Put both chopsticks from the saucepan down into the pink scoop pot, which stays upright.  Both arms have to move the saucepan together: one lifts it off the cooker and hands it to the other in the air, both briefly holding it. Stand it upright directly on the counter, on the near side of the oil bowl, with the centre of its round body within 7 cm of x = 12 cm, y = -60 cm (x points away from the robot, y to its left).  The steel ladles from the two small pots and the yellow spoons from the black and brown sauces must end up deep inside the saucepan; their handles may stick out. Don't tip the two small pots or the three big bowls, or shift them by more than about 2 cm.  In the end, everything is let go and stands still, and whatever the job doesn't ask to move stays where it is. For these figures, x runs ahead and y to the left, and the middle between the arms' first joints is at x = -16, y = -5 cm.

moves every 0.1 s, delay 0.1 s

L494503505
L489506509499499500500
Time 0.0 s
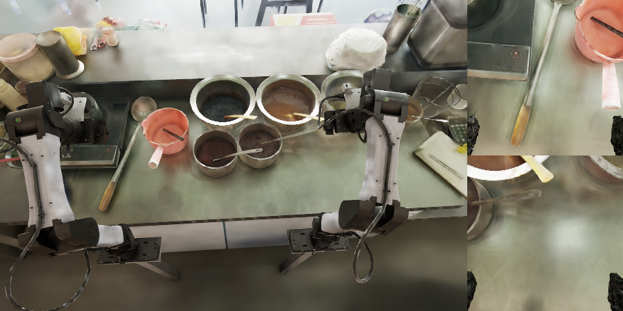C560 R581668372496590544600502505094 L392663362496588547600501506094

L475515521498498499490
L464521531498499499490
L453526542499499499485
L449527549500501500490
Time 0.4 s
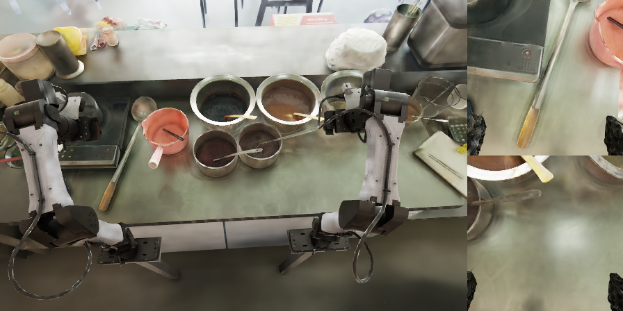C560 R581668372496590544600502505094 L381671368494591541599501513080

L447526553501502500486
L445521555503502500490
L444518555504501501485
L444519554503501501490
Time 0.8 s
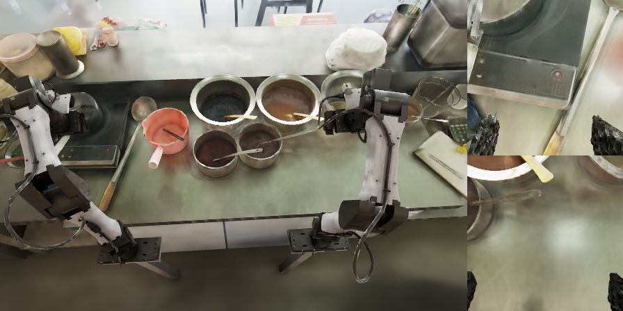C560 R581668372496590544600502505094 L362683383494593536599500517062

L449518550502501500488
L453519544501501500492
L466514531501502499493
L479510518
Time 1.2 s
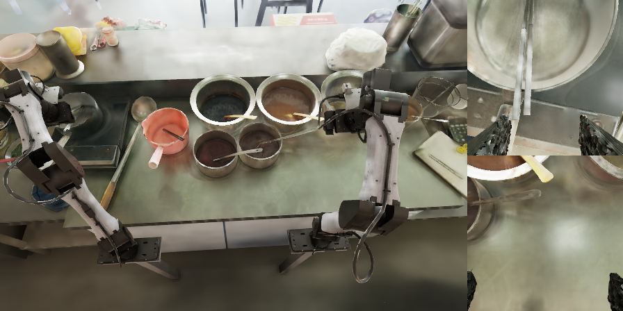C560 R581668372496590544600502505094 L344691399490592537598502520048

L493504504499503497500
L500500498499503497500
L504500495498502496500
L504501496498502496500
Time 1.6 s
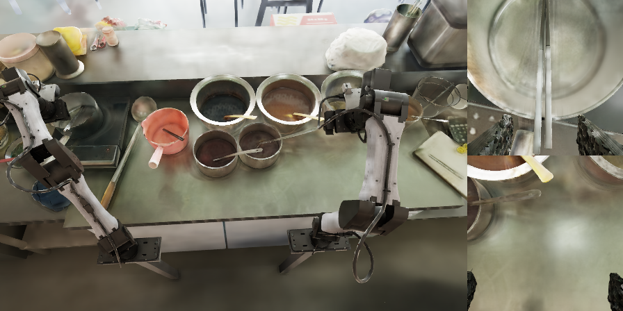C560 R581668372496590544600502505094 L341692401490592537598502519047

L503501496499502497500
L503503496498502496500
L503504496498502497500
L502503497499502498500
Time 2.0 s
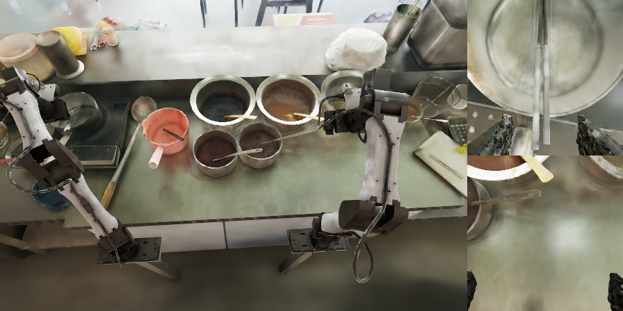C560 R581668372496590544600502505094 L342692400492593537598501519047

L502501498
L501500499
hold
hold
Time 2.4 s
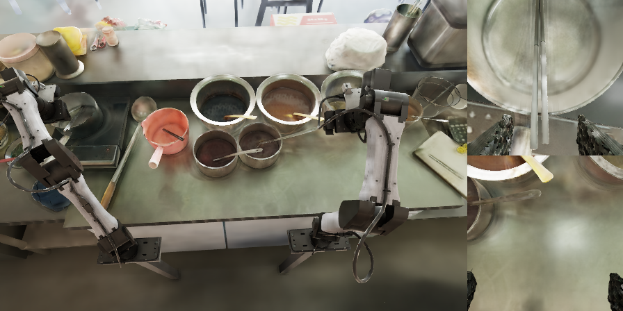C560 R581668372496590544600502505094 L342692400494593537599500517047

hold
L499504501
L499508503500499500500
L497517509500497500500
L494523515501496501500
L491529522502495502500
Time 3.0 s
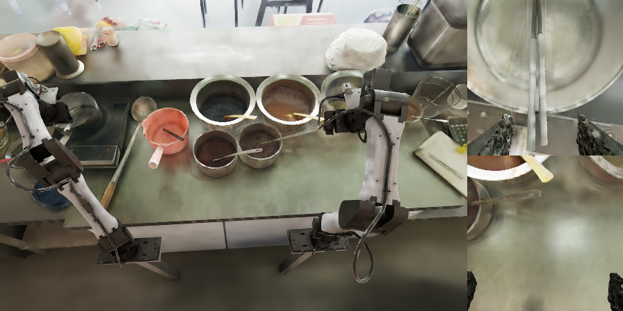C560 R581668372496590544600502505094 L343696400496594534599498517047

L490537527503495502500
L490539527502495502500
L490537526502495503500
L493532522502496502500
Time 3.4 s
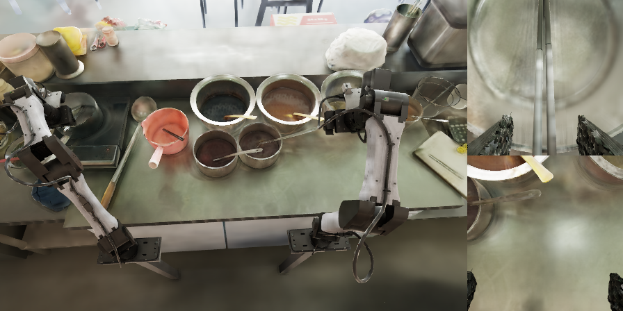C560 R581668372496590544600502505094 L340705405495593536598498519047

L496529517500496502500
L497523510499496501500
L497520506498496501500
L498518503497496501479
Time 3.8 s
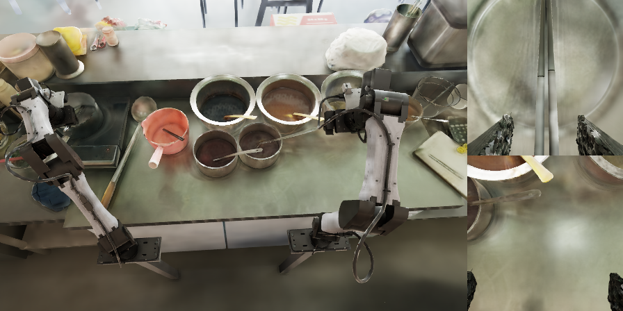C560 R581668372496590544600502505094 L339708408493592539598499519047

L499517502497496501479
L499515502497496501489
L499513502497497501500
L500512501497497500500
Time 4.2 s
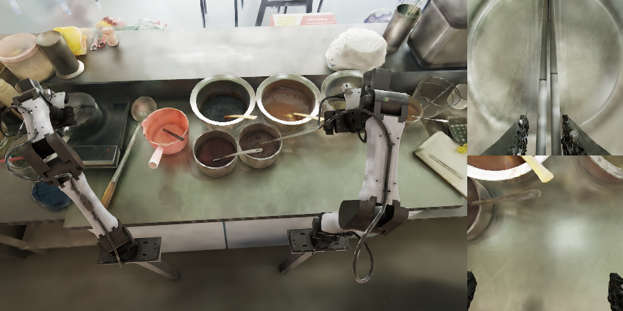C560 R581668372496590544600502505094 L339709409493592539598499521026

L501511500497498500500
L501509498497499499474
L500507496497499499474
L501504496498500499491
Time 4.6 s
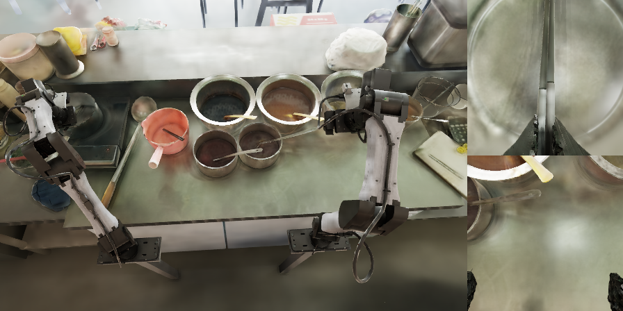C560 R581668372496590544600502505094 L338711410491592538597501522010

L501504497498500499492
L502504497498500498492
L502496495499500499492
L503488494
L503467491502500500492
L503447487504500502492
L504427485507500503492
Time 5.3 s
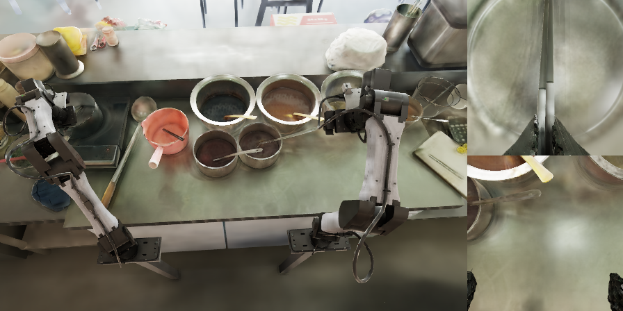C560 R581668372496590544600502505094 L339710409491593536597500523010

L504409486511501506492
L503408489513501507492
L502413490514501507492
L502431491512501506492
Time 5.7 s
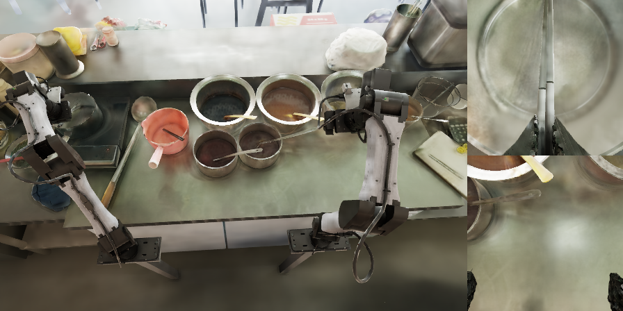C560 R581668372496590544600502505094 L340697407489592539597502523010

L502447492509501504492
L501456493508501504492
L500457495509501504492
L499460496509501504492
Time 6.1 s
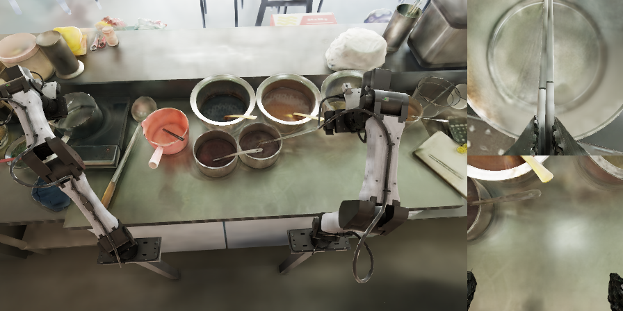C560 R581668372496590544600502505094 L340693406489592539597502523010

L499460497509501504492
L499461497509501504492
L500466498508501504492
L502478500506502502492
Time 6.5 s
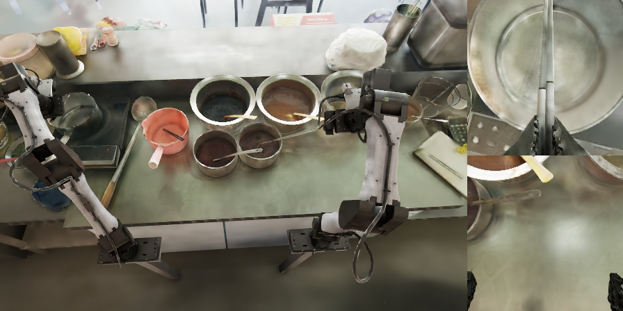C560 R581668372496590544600502505094 L340685404485589544597504524010

L502494502502502500492
L500505504
L500510503
L499512503
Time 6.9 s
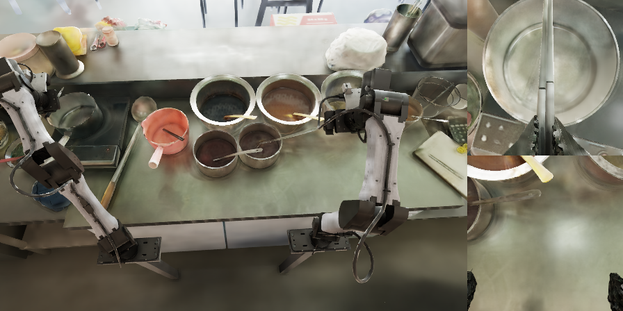C560 R581668372496590544600502505094 L340679404484586548597504523010

L499516502497501499492
L499515502497500499492
L499513502
L499511502
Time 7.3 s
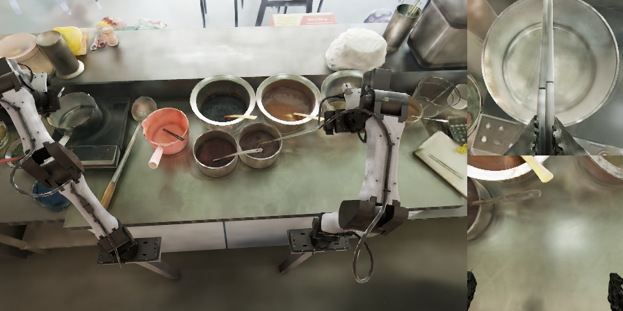C560 R581668372496590544600502505094 L340681404485587547597504523010

L499509501
L499505501
hold
L498497502
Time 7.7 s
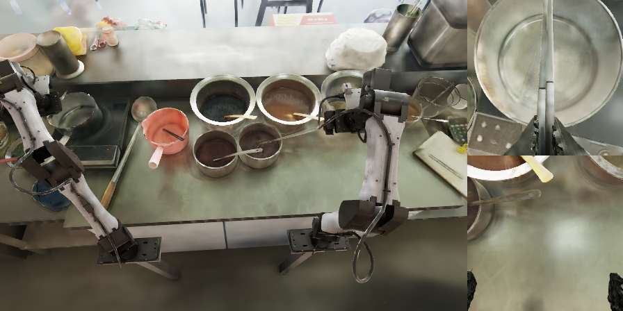C560 R581668372496590544600502505094 L340684404487588545597503523010

L498497502
L498497502
L499497502
L499498501
L499498501
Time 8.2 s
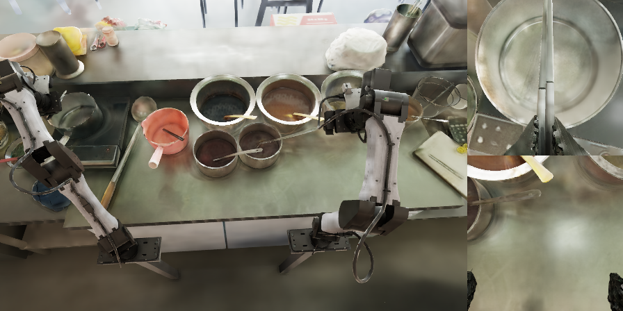C560 R581668372496590544600502505094 L340684405486588546597503523010

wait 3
L508499499500499499492
L515499498500497499492
L533499495500494497492
L551490492502491497492
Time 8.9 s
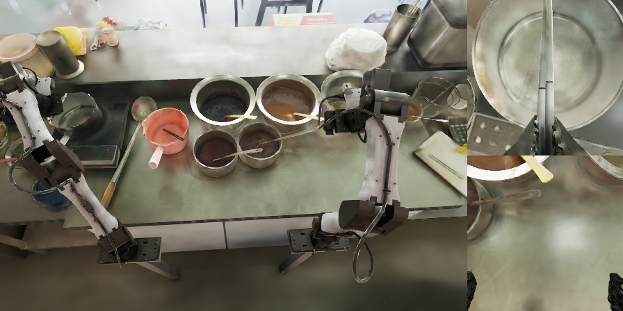C560 R581668372496590544600502505094 L342690404488590541597502525010

L570476491505487498492
L578468492508483498492
L580472491508479497492
L578481489506477495492
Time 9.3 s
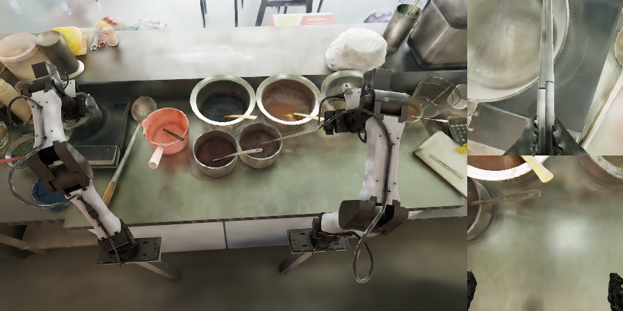C560 R581668372496590544600502505094 L368687403487591540595499532010

L576488486504475494492
L575490485503474494492
L575490483503473494492
L574490479502473493492
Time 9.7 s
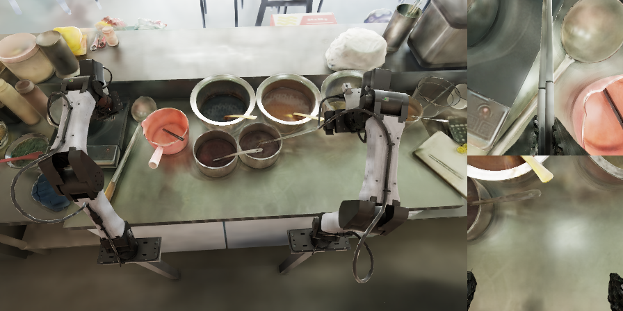C560 R581668372496590544600502505094 L397686404486590540588493547010

L572492473500472493492
L570492471499472493492
L569492474498472494492
L568497478497472494492
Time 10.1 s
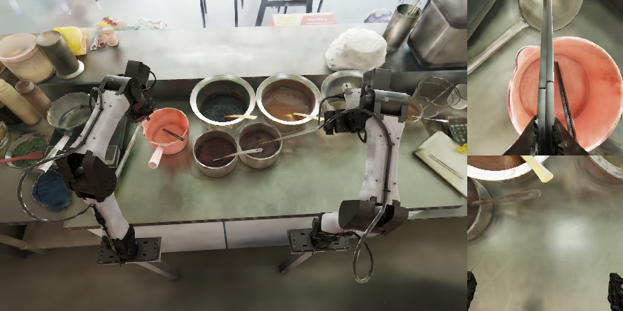C560 R581668372496590544600502505094 L426684400487591540577484561010

L550521483489475495492
L531540484482478495492
L504551488478484495492
L488553491476489494492
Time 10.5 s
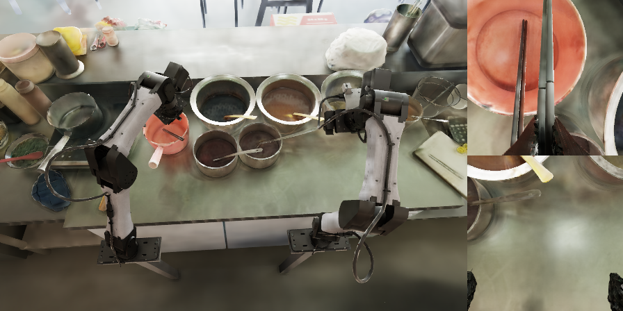C560 R581668372496590544600501505094 L444694401488595529565485575010

L482549493477494493492
L480550493477497493492
L486543491479500494492
L492535489482502495492
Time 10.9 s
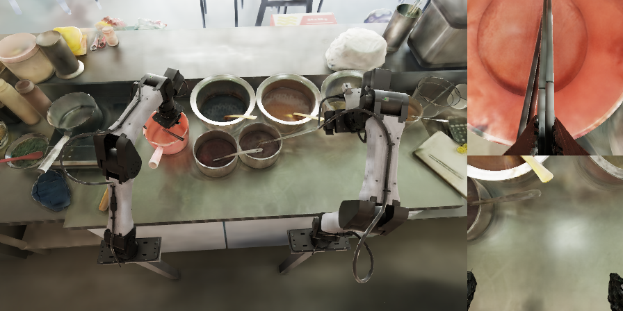C560 R581668372496590544600501505094 L438710403494599512558493581010

L497519487487503497492
L498507487491503498492
L498499488494502499492
L497498488494501500492
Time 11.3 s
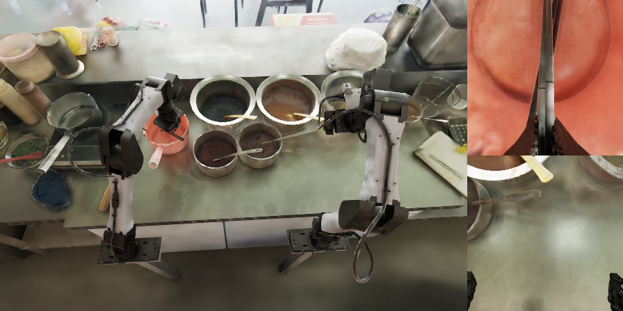C560 R581668372496590544600501505094 L438715403498600506559497581010

L496498488494501500492
L496498488494501500492
L495498489494501501492
L495498490495500501492
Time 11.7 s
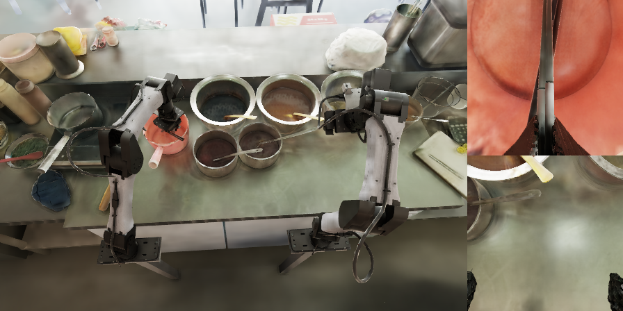C560 R581668372496590544600501505094 L438715402498600504560498580010

L496499493497500501492
L498502495
L499502497
L499502498
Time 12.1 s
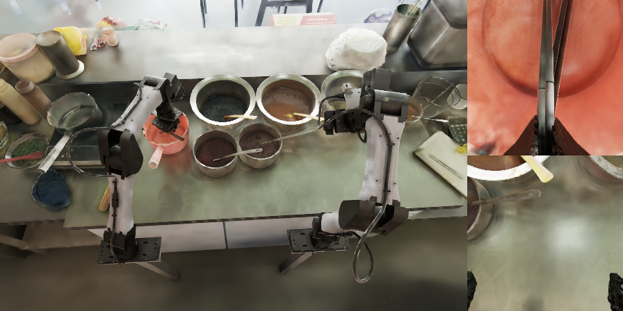C560 R581668372496590544600501505094 L437714400498600502560500580010

L500502499
L500502499
L500502499
L500502499
L500502499
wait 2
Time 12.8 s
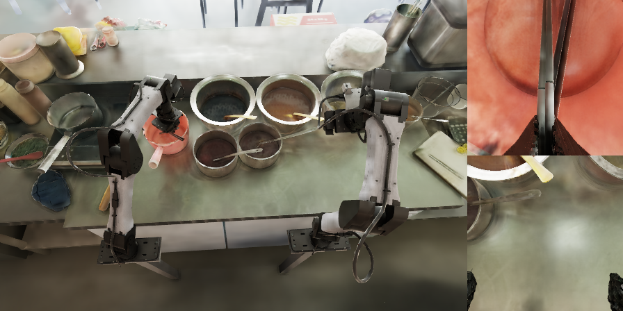C560 R581668372496590544600501505094 L437715400498600501560501580010

hold
hold
hold
L501499501500500500519
L501499501500500500519
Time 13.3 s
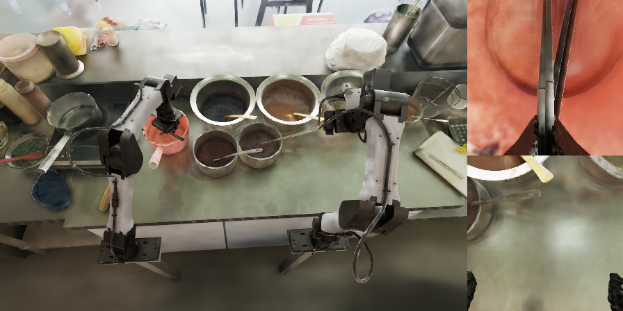C560 R581668372496590544600501505094 L437715400497600501560501580012

L500499501500500500515
hold
hold
hold
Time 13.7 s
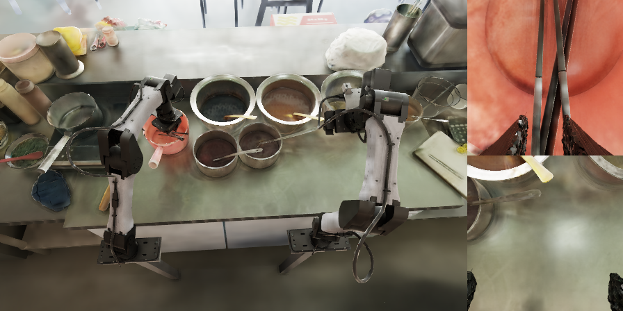C560 R581668372496590544600501505094 L437715400497600501560501580027

L500491501502500499500
L500482501504500499500
L491464500508503498500
L482445498512505498500
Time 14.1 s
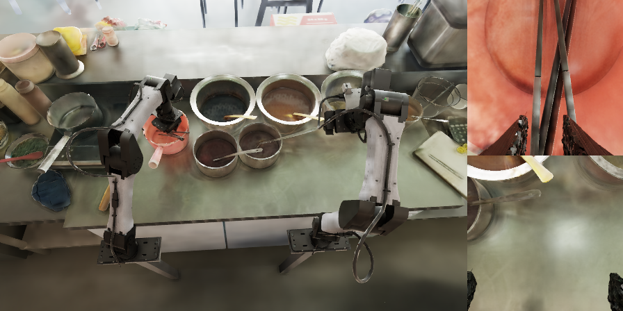C560 R581668372496590544600501505094 L437714400498600501560500580027

L457438495514512498507
L436438491515517500507
L420456486511523503509
L417476488509527505505
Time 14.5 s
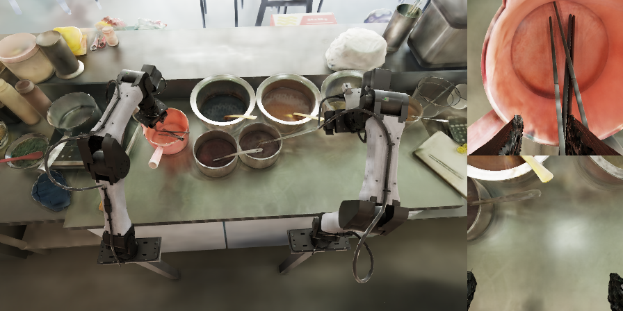C560 R581668372496590544600501505094 L419698397499599512568492573036

L421489492508531506508
L423491495508533506505
L424487498511534506508
L424483499512534506506
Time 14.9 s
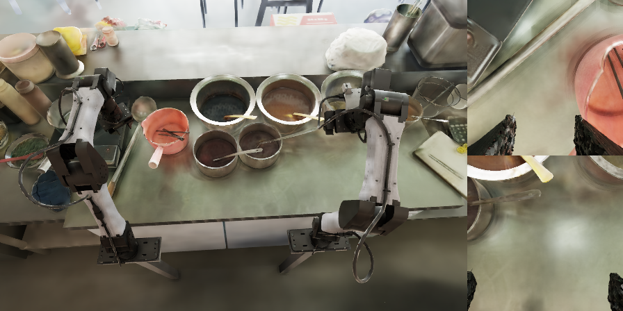C560 R581668372496590544600501505094 L391698391498599511583495556045

L424482497512534507508
L425482498512535507505
L424481499513535507508
L423481503513535508506
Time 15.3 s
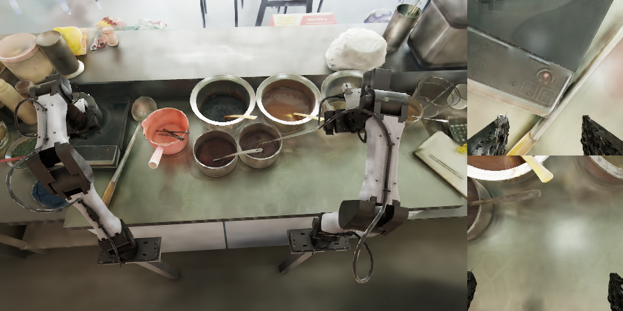C560 R581668372496590544600501505094 L364695385498598518594496533055

L428489503510534507507
L435495502507532506505
L456497500505527504500
L472496500504522503500
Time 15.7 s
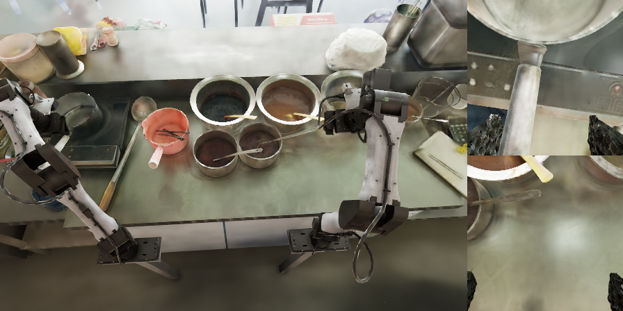C560 R581668372496590544600501505094 L339693384496597526600502509063

L491495501503516501500
L500495504503511500500
L503497503502507500500
L503498503502504499500
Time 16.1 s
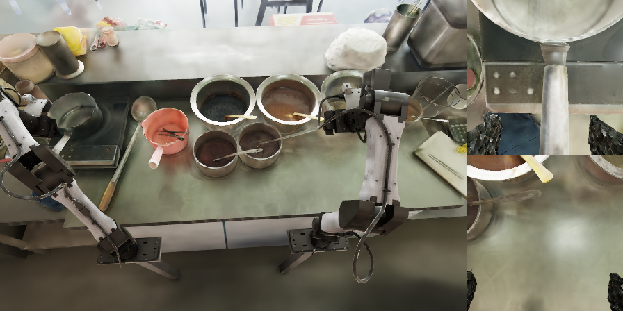C560 R581668372496590544600501505094 L336692383498596526600503497063

L501497504503503500500
L501497504503502499500
L500497504
L499498503
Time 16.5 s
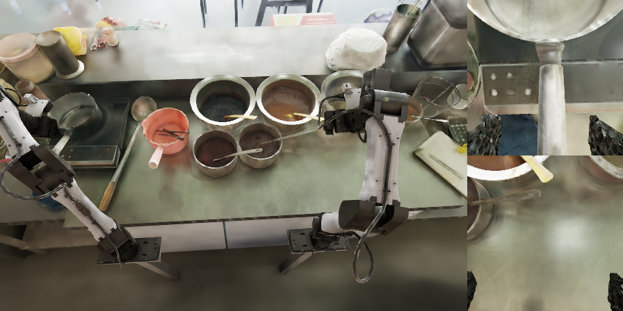C560 R581668372496590544600501505094 L337692383499596527600502495063

L499499502
hold
hold
hold
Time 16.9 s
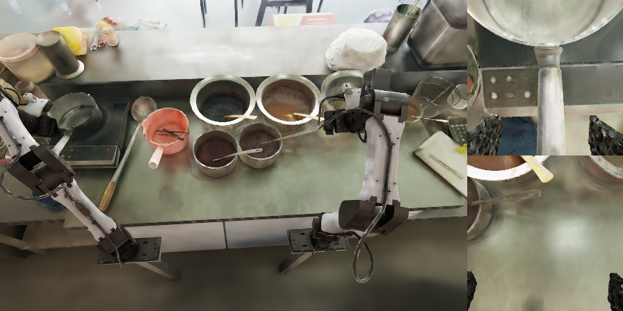C560 R581668372496590544600501505094 L337691383500596528600502495063

L499506502
L500512504499499500500
L501525506
L502534509497499499500
L503540512497498499500
L501538515
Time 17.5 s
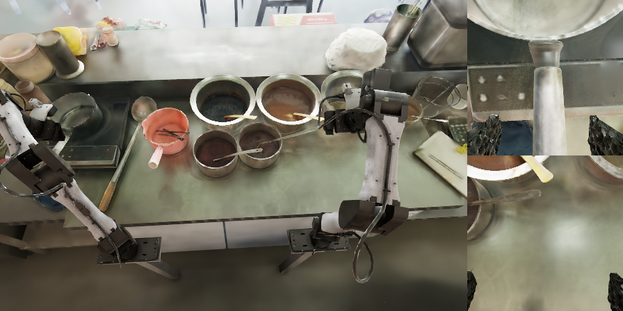C560 R581668372496590544600501505094 L337700383503597525600498495063

L502543517498497500500
L503544518498497500500
L501536517498497501500
L502530513498497501500
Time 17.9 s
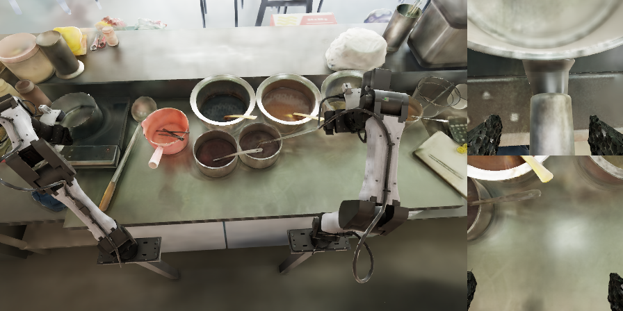C560 R581668372496590544600501505094 L338712387505597523600496496063

L501519509499497502500
L502512505499498502500
L502508503499498502476
L503506502498498502476
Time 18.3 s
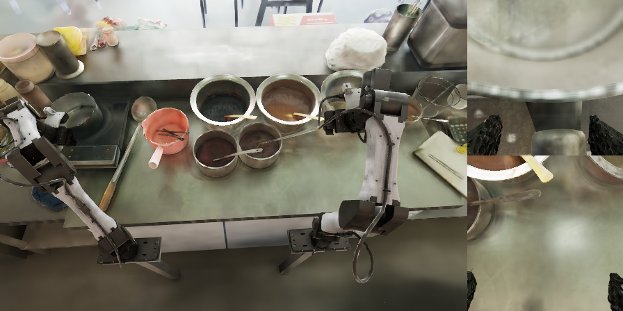C560 R581668372496590544600501505094 L337715389505597524600496496052

L503506502498498502487
L503507501498498502500
L503505501
L501502500
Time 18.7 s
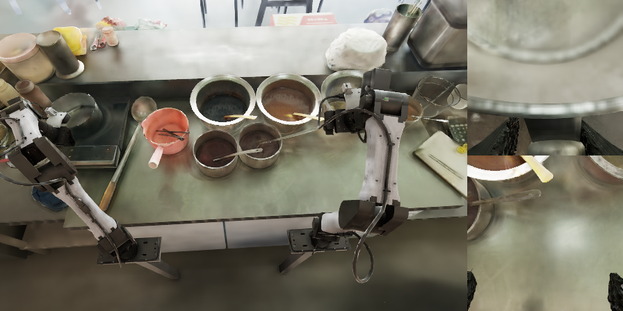C560 R581668372496590544600501505094 L338717389504597522600496497039

L499498501500499501461
L499497500500500501461
L499497500500500501478
L499497500500500501478
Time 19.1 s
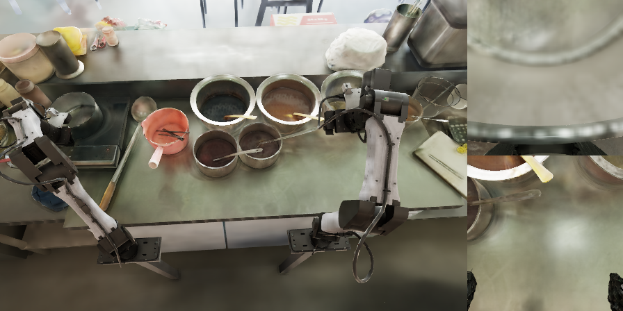C560 R581668372496590544600501505094 L338718389504598522600497498023

L498497499500500501478
L499491499
L500484499
L503467497
L506451496
L513439496503501500490
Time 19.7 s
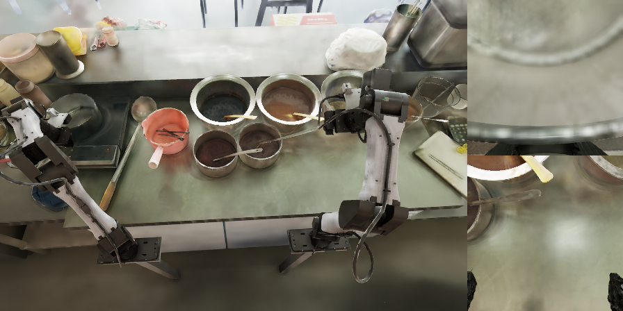C560 R581668372496590544600501505094 L338714386503599516600497499023

L518433498506501500490
L520441498506502499490
L520447497506502499490
L515456499507501499490
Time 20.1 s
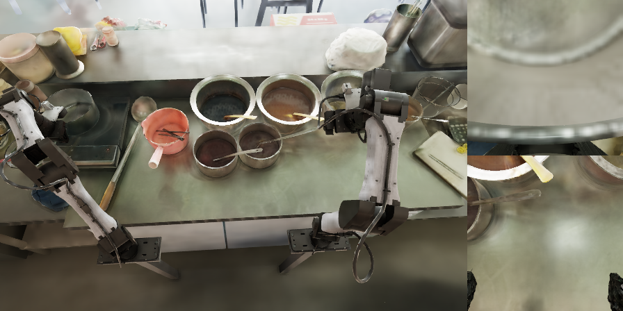C560 R581668372496590544600501505094 L342704385503599514600497499023

L510464501508501500490
L507468503509501500490
L505468506510501501490
L504468507511501501490
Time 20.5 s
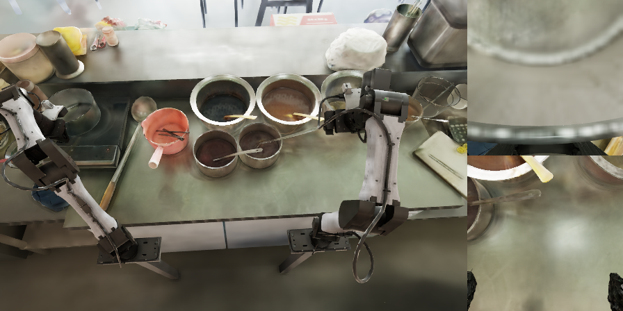C560 R581668372496590544600501505094 L343702383505599512600495499023

L504468507511501502490
L504470507511501502490
L504473506509501501490
L503480506508501501490
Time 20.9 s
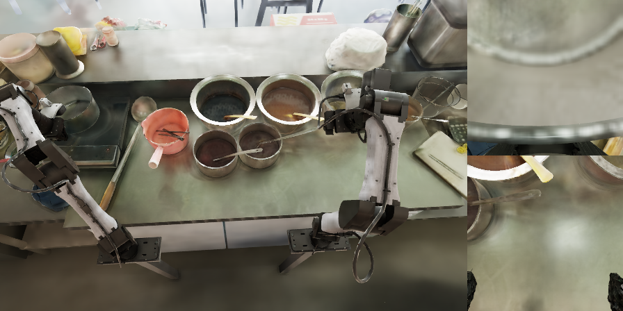C560 R581668372496590544600501505094 L344697384503598518600497499023

L502491505505501500490
L501502502
L499508502
L498509501
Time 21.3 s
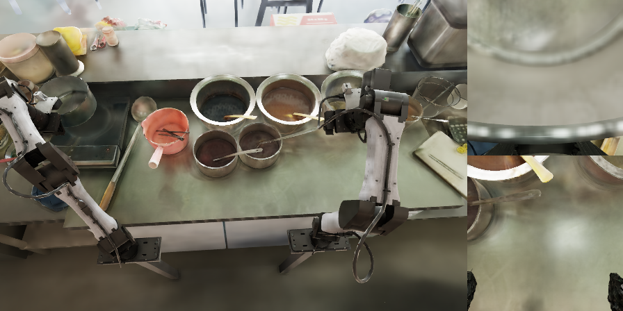C560 R581668372496590544600501505094 L344692385502597523600498498023

L498509501
L502505500
L506499499499502500490
L518489495499506500490
